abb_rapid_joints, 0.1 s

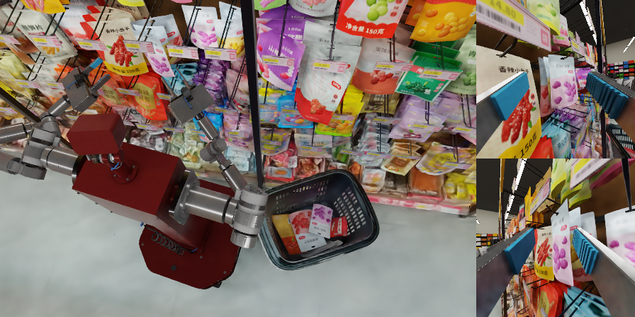R joints 117 -103 42 89 -33 1 -129, 381 57 1096, 51 73 45, 84 -54 -7, 49. L joints 75 10 -43 -124 -62 -41 3, 344 315 1100, 66 -66 37, -69 -72 -6, 74. Torso joints 28. Base. Head 19 26. Camera -217 -476 2044, 35 20 -92, 31 -95 -9
T_ROB_R: MoveAbsJ [116.9,-102.8,41.8,89.1,-33.3,1.3,-128.5], vmax, fine, tool0;
T_ROB_R: g_MoveTo 48.5;
T_ROB_L: MoveAbsJ [75.2,10.2,-42.6,-124.2,-61.6,-41.4,3.3], vmax, fine, tool0;
T_ROB_L: g_MoveTo 73.8;
Set_torso [27.8];
Set_base [0.0,0.0,0.0];
Set_head [18.9,26.0];

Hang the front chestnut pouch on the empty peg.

Stop;
